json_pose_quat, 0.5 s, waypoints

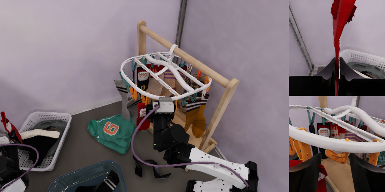R 298 -243 450, 91 -37 20, -38 -93 0, 50. L 528 394 267, 97 1 25, 3 -100 -7, 5. Camera -121 -16 1013, 62 -24 -74, -38 -93 -1
{"right": {"position": [0.298, -0.243, 0.450], "rotation": [0.150, 0.621, -0.121, 0.760], "gripper": 0.050}, "left": {"position": [0.528, 0.394, 0.267], "rotation": [0.032, -0.613, 0.016, -0.789], "gripper": 0.005}}

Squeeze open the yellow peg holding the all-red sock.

{"right": {"rotation": [0.149, 0.621, -0.120, 0.760]}, "left": {"position": [0.544, 0.420, 0.254], "rotation": [0.054, -0.618, -0.004, -0.785], "gripper": 0.000}}
